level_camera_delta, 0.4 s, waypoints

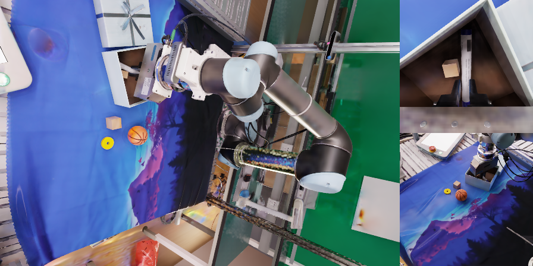R 407 560 -39, 0 100 0, 42 0 91, 13. Camera 579, 75 58 -33, 61 -79 0

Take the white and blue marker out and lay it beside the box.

R502453500500500500491
